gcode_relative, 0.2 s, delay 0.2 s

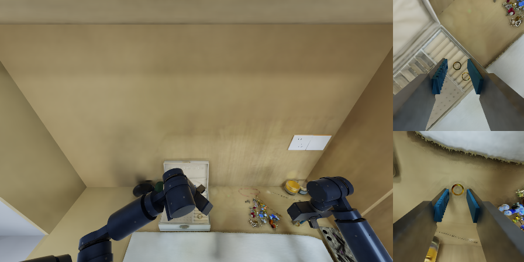R 459 -480 18, 9 1 -100, -9 100 0, 28. L 497 -19 119, 29 -28 -91, -71 -71 -1, 31. Base. Camera 145 1 716, 85 0 -52, 0 -100 0

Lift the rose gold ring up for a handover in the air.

T1 G91 G1 X0.0 Y0.0 Z0.0 A0.0 B0.0 C0.0 S27.8
T2 G91 G1 X0.0 Y0.0 Z0.0 A0.0 B0.0 C0.0 S31.0
